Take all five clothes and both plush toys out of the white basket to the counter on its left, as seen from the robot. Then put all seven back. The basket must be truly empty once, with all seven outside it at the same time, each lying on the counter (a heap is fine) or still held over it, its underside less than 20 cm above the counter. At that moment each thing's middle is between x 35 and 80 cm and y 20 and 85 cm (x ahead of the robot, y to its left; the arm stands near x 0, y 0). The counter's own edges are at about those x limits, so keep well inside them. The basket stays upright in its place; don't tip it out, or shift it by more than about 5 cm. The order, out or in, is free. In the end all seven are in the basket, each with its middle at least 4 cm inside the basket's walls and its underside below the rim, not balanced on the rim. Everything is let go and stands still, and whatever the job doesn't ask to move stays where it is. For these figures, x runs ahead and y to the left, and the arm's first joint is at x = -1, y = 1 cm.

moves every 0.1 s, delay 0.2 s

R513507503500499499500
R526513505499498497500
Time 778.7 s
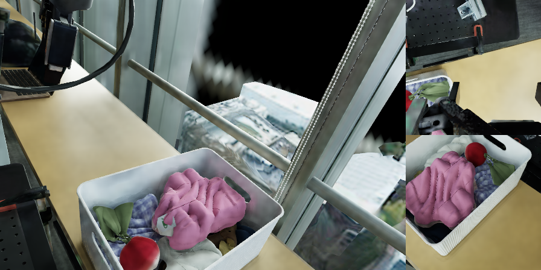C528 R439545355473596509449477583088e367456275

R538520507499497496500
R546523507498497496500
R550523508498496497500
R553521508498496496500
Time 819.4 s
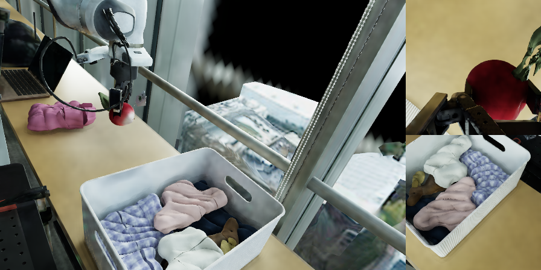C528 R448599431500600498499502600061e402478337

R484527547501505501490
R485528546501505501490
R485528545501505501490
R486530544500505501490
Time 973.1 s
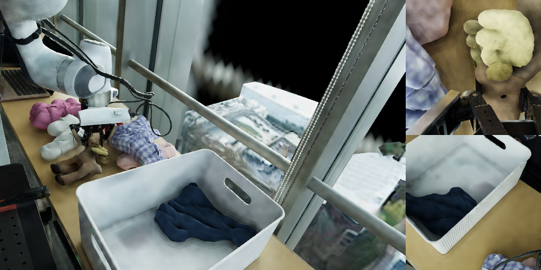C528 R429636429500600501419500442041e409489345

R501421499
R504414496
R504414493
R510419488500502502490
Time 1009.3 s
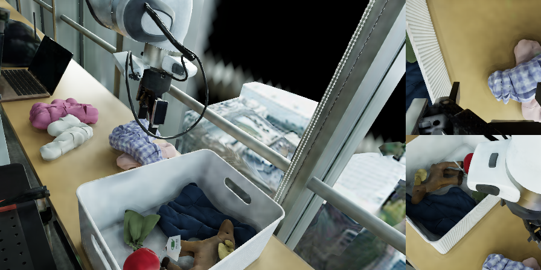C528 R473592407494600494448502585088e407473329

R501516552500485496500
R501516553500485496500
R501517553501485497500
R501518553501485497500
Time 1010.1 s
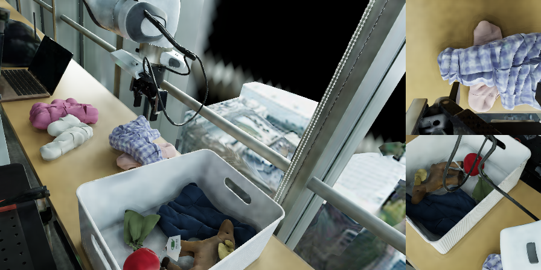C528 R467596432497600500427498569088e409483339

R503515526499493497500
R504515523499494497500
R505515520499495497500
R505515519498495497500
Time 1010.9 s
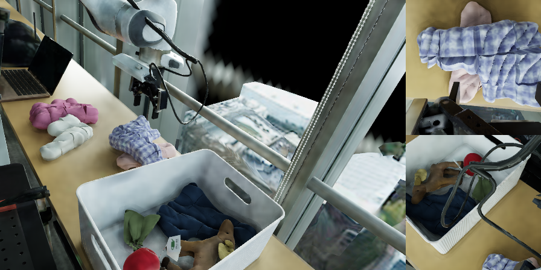C528 R465600442497600502420497560088e411490344

R503513515498496497500
R504512512498497497500
R504511510498498497500
R504510508498498497500
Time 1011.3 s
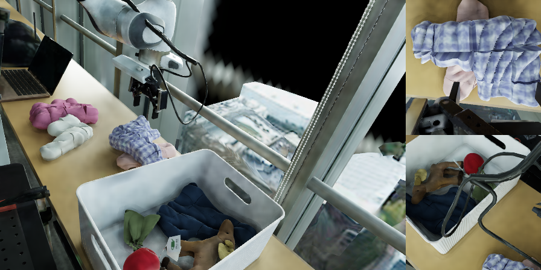C528 R465601445498600502419497558088e411492346

R504509507498498497500
R504509506498499497500
R504509506498499497500
R503508506498499498500
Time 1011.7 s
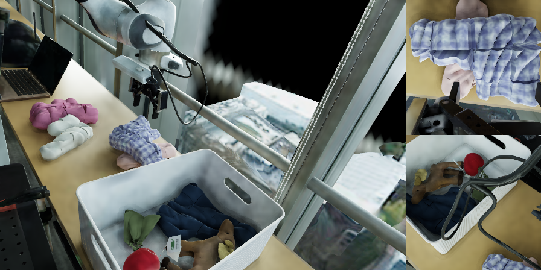C528 R465602445498600502418497557088e411493346

R503506504
R503503502
R502500499
R501498497
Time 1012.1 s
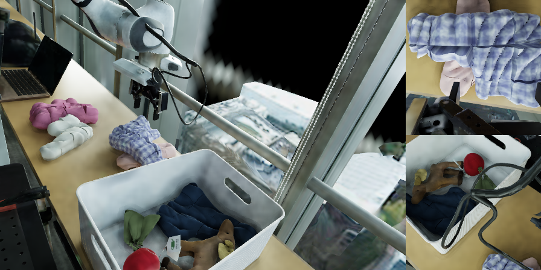C528 R465604447500600502417499556088e412495348

R500497497
R499497497
R498498497
R498499498
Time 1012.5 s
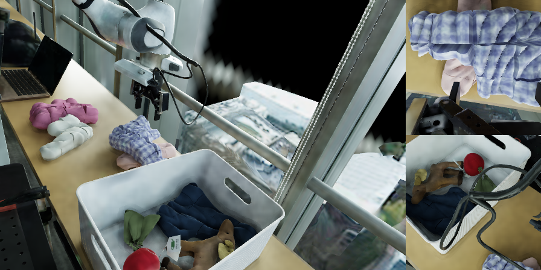C528 R466604447500600501418500557088e412496348

R498499498
R499499498
R499499498
R499499498
R499499498
R499499498
R499499498
R499499498
R499499498
R499499498
R499500498
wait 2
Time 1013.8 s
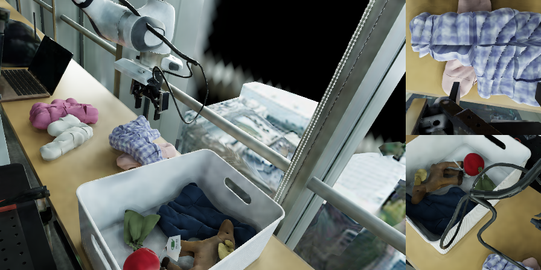C528 R466604447500600500418500557088e411496348

hold
hold
hold
hold
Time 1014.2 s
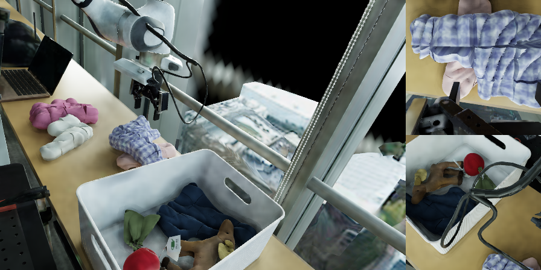C528 R466604446500600500418500557088e411496348

R497512503
R495524505
R494536506500501500500
R494544510
R497549512
R500547512
R502536512
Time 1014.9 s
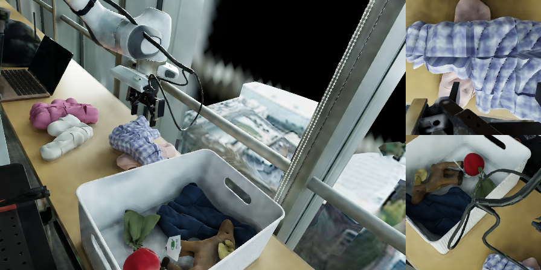C528 R463613445499600498418500557088e412498350

R504530512
R505525513
R505523513
R505522514
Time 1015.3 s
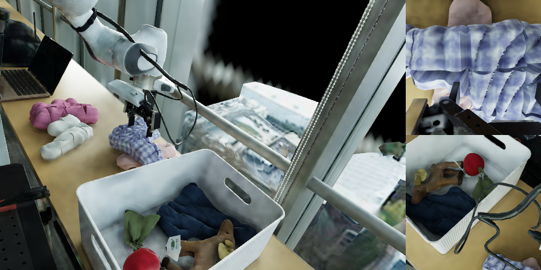C528 R462622445499600498418500557088e412503352

R505520514
R505516515
R506515515
R505516514
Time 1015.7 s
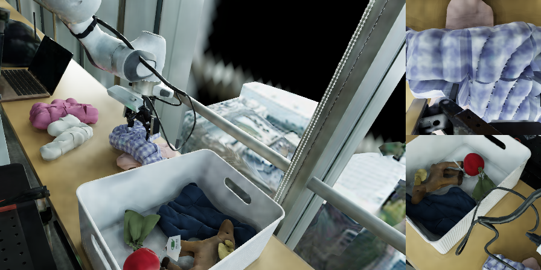C528 R462626444499600498418500557088e413505353

R505518514
R505517513
R505516513
R505515513
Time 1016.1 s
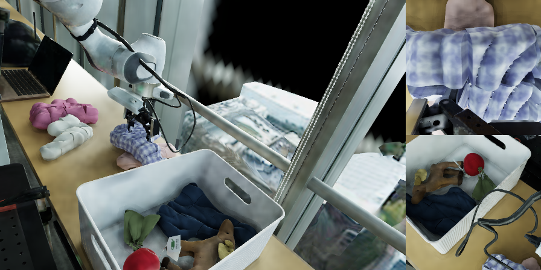C528 R462628445499600498418500557088e413506353

R505515513502501499460
R505515513502501499460
R504514512502501499460
R504514512502501499460
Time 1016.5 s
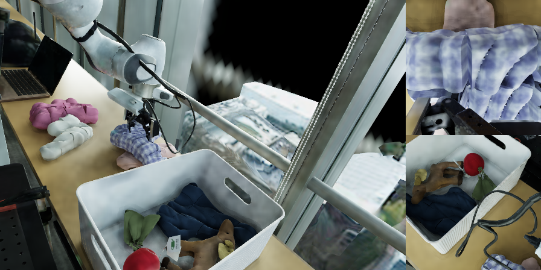C528 R462628445499600498418500557074e413507353

R505512513502501499460
R504508513502501499460
R504504511502500499460
R502500508502500499460
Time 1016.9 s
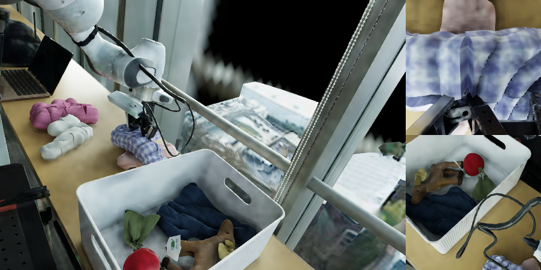C528 R463631446499600498418500557041e413509354

R501498505501500499460
R500498502501500500460
hold
R499498499
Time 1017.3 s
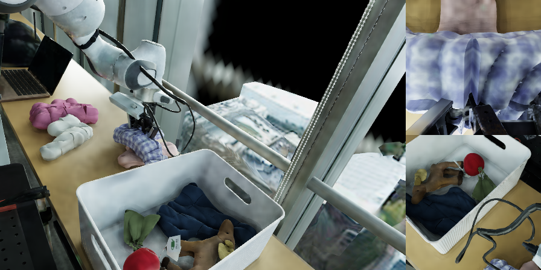C528 R464632448500600500418500558041e414511355

R499499498
R499499498
R499499498
R499499498
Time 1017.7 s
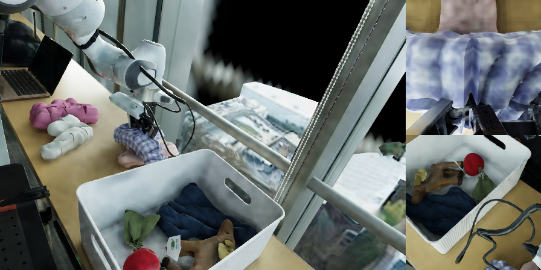C528 R464632448500600500418500558041e414511355

R499499498
R499499498
R499499498
R499499498
R499499498
R499499498
R499499498
R499499498
R499499498
R499499498
R499499498
R499499498
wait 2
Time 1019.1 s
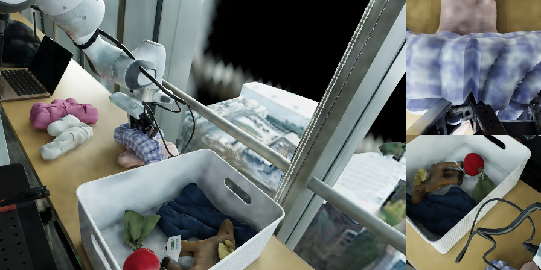C528 R463632448500600500418500558041e414511355

hold
hold
hold
R500478501
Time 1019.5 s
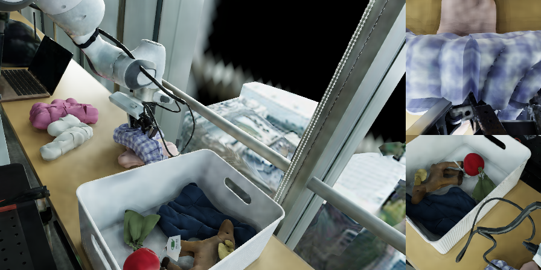C528 R463632448500600500418500558041e414510354

R500456501
R500435500
R498423497
R497420493
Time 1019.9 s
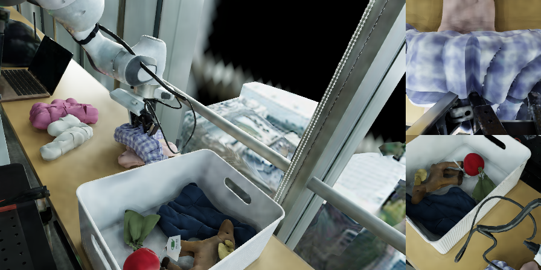C528 R464624449501600501418500558041e413506353

R497422491
R498425485
R500428481
R503431472497501501490
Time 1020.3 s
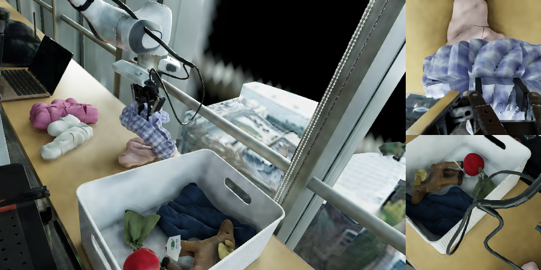C528 R464600449500600502418499557040e411495348

R506433466497502501490
R508435459498503500490
R509437455498503500490
R509443452498503500490
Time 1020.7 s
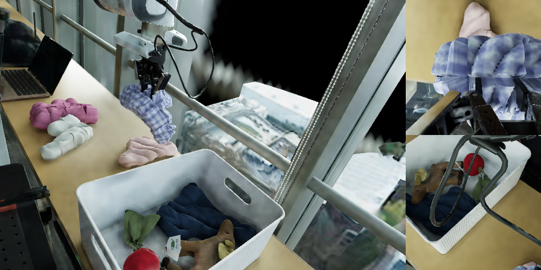C528 R467580443500600502419499559040e408484340

R508448451498502500490
R506462460498502501490
R503476469
R501486478
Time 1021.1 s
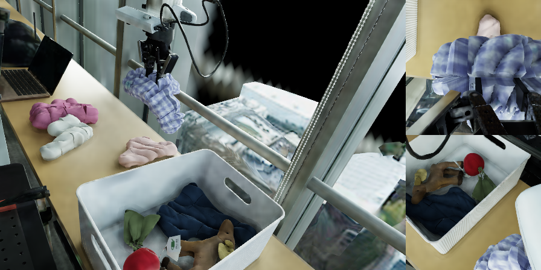C528 R471564431500600502420499560040e406475331

R500493485
R501494488
R502493489
R503491489
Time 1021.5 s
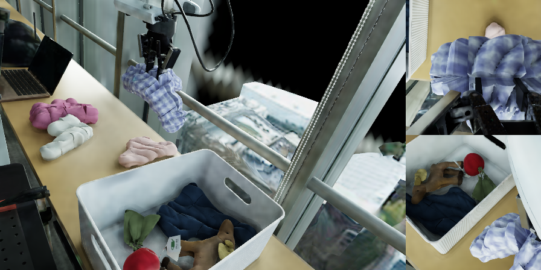C528 R471561425500600501420499561040e405471327

R504490490499502500490
R503491492
R502493495
R501494497
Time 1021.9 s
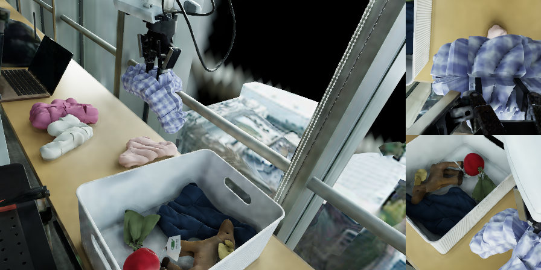C528 R472560423500600501421499561040e405470326

R502495498
R502495498
R501495498
R501496500
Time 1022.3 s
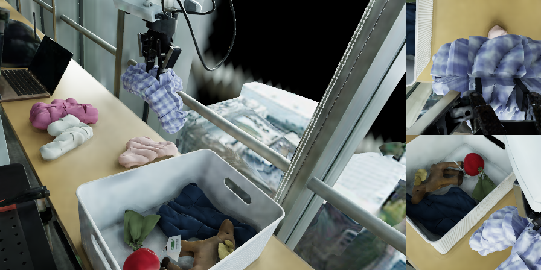C528 R472560422500600501421500561040e404470325

R500497501
R500498503
R500499504
R500500504
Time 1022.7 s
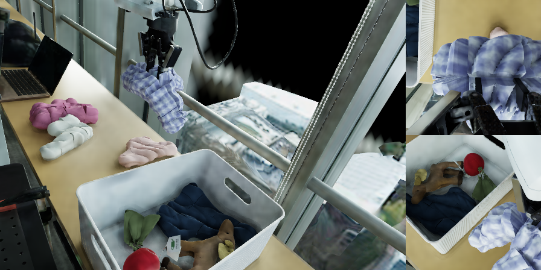C528 R472559421500600500421500561040e404469325

R501501503
R502502502
R502502502
R502502502
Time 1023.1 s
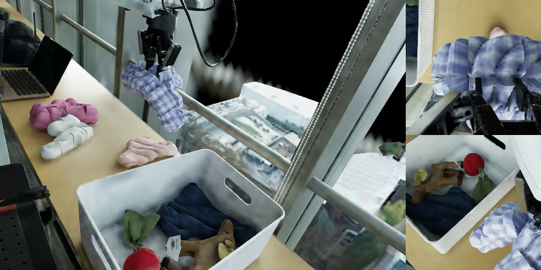C528 R472558422500600500421500562040e404469325

R501502502
R501502501
hold
hold
